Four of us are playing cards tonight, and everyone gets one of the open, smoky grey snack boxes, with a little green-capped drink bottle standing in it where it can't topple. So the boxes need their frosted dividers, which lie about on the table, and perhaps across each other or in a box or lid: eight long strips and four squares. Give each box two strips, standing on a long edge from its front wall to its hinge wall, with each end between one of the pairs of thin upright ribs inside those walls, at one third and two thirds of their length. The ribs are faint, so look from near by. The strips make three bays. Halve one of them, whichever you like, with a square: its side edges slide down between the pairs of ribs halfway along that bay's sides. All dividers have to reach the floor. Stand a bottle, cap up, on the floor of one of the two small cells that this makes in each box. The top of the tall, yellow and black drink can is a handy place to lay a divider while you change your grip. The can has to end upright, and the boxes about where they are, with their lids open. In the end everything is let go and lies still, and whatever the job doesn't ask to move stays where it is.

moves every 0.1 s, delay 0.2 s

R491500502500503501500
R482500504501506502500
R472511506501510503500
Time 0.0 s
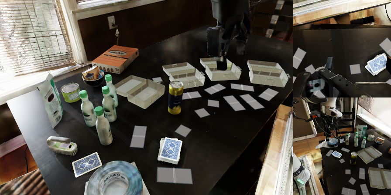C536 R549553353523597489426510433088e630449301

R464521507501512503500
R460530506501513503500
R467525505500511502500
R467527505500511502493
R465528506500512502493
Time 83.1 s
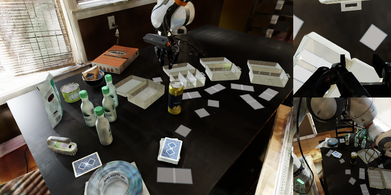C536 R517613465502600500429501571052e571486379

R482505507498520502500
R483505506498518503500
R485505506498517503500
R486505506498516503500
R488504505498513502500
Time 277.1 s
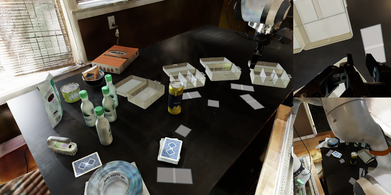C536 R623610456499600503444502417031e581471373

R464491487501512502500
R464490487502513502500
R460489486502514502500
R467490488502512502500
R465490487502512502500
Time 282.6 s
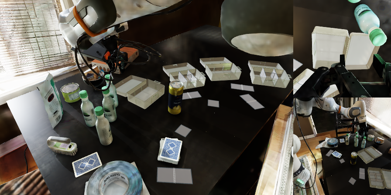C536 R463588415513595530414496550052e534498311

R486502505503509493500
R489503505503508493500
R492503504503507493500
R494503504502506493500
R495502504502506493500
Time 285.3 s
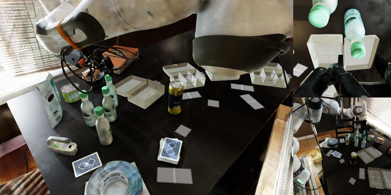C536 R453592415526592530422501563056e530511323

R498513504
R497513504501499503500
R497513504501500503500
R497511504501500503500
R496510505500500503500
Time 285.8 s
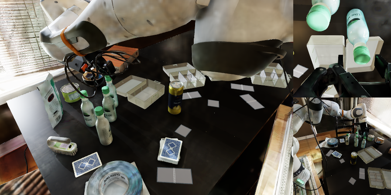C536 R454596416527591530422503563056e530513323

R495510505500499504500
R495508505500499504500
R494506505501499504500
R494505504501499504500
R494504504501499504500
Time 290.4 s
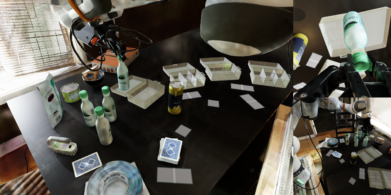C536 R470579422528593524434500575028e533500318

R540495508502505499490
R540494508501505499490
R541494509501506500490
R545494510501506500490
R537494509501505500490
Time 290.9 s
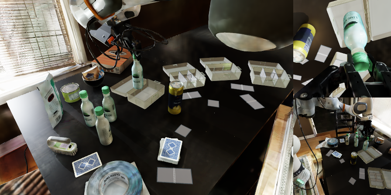C536 R486579425532592522441501581028e534497314

R538495508501505500490
R538495508501505500490
R542495510501506500490
R534495508501504500490
R535494509501505501490
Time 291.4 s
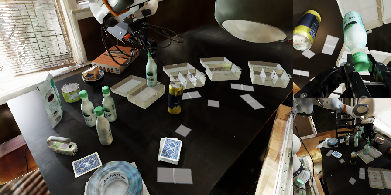C536 R501579429534592519448501585028e536494313

R536494510501505501490
R540494511501506501490
R532494509501505501490
R533495510501505501490
R534495511501505501490
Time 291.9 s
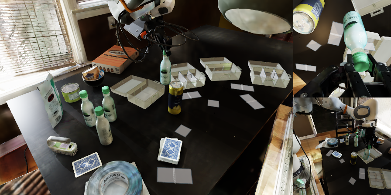C536 R517579432536592516455502589028e537491312

R538495512501506502490
R531495511501505502490
R532495513501505502490
R533496514501505502490
R538496517501506502490
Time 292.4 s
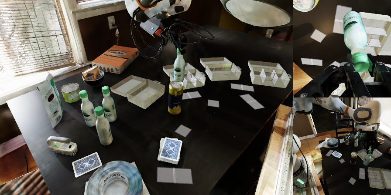C536 R532579435538591514463502593028e537490313

R531496516501505502490
R532496517501505502490
R533495518502505502490
R537495518502506502490
R530495517501505502490
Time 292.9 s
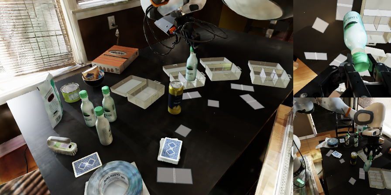C536 R547579438539591511470502595028e538488316

R532496517501505502490
R533496519501506502490
R538496520502506502490
R531495518502505502490
R533495519502505502490
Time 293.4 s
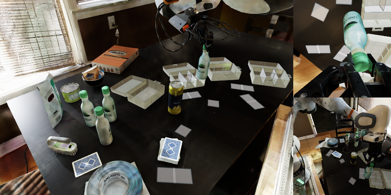C536 R561579441540591507478502598028e538488320

R534495519502505502490
R538495520502506502490
R531495519501505502490
R533495520501505502490
R534495521502505502490
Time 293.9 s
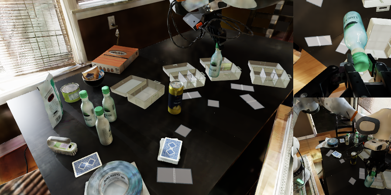C536 R577579444540591504486501599028e539487326

R539495522502506502490
R532495520502505502490
R534495520502505501490
R535495521502505501490
R539495523502506501490
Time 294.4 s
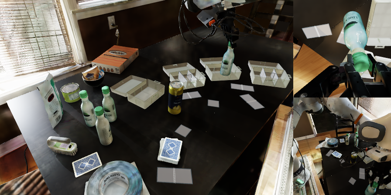C536 R591579448540592501494502600028e540487334

R532495521502505501490
R534496523502505501490
R535496525502505501490
R538496527502506501490
R531497526502504501490
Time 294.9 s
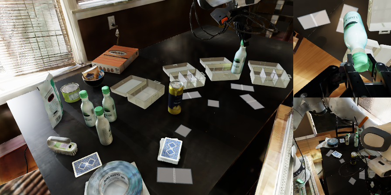C536 R606578450540592498503501600028e542487342

R533497527502505501490
R535498528501505500490
R539498529501505500490
R533498528501504500490
R536498528501505500490
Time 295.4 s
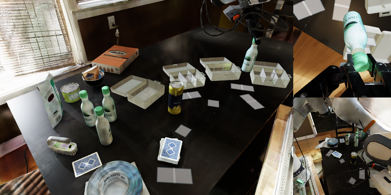C536 R620578454539592495511501599028e546487352

R537498528501505499490
R541499528501506499490
R535499526501504499490
R538499526500505499490
R538499526500505499490
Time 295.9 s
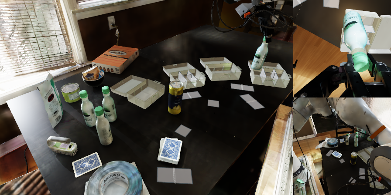C536 R634578458537592492519500598028e551488362

R538500526500505499490
R536500524499505499490
R525501521499503499490
R518504519499502499490
R513507517499502499490
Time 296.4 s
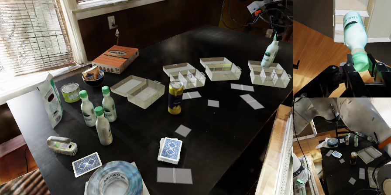C536 R648578462537592491526499597028e558489371

R511509516
R511509516498502499490
R511509515
R511508516
R510507515499502500490
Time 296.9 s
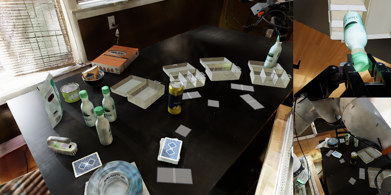C536 R653580464537592490528499596028e561491375

R510506515
R509505514
R506504514
R504503513
R502502513
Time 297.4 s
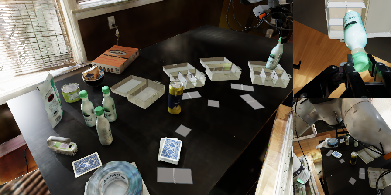C536 R656582464537592489529500596028e563493378

R502501513
R502501513
R502501512
R502501511
R501500508
R500500505
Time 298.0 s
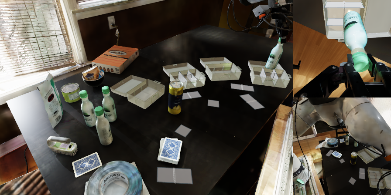C536 R657583466537592489529500596028e564494379

R499499502
R498499500
R498499499
R499499498
R499499498
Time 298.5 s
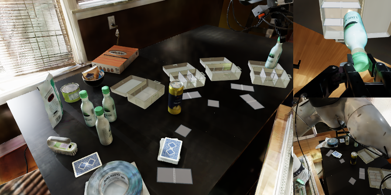C536 R657583468537592488529501596028e565495381

R499499498
R499499498
R499499498
R499499498
R499499498
R500500498
R500501498
R501502498
R502503498
R502504498
R503505498
R503504498
R503503498
R504503499
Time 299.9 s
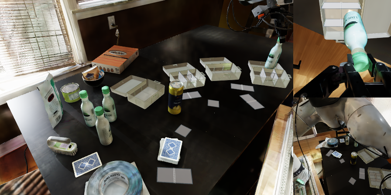C536 R657583468537592488530501595028e565495381

R504502499
R503502500
R503502500
R503502501
R503501501
R503501502
R502500502
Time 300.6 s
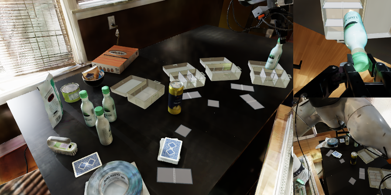C536 R657584467537592487530501595028e565495381

R502500502
R501500502
hold
hold
hold
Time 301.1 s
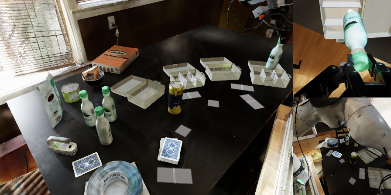C536 R658584467537592488530500595028e565495381

hold
R500502500
R500505500
R500507500
R500509500
R500509500
R501509500
R501506500
